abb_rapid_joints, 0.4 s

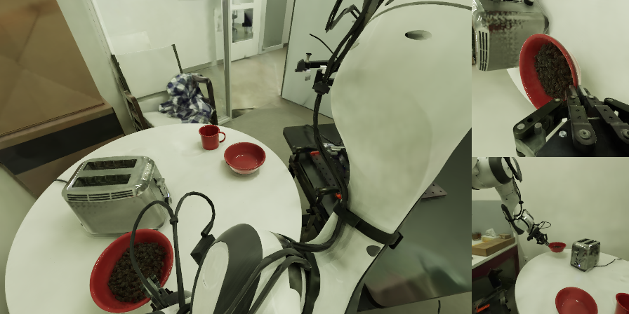R joints 43 52 -10 -85 -53 128 34, 672 293 127, 48 -54 -69, -45 53 -72, 5. Camera 541 436 584, -12 -74 -66, -99 17 0
MoveAbsJ [42.9,52.4,-10.3,-84.8,-53.0,127.7,33.6], vmax, fine, tool0;
g_MoveTo 5.1;

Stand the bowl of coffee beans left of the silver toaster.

MoveAbsJ [39.7,64.7,-9.3,-71.2,-53.7,132.1,27.6], vmax, fine, tool0;
g_MoveTo 0.2;
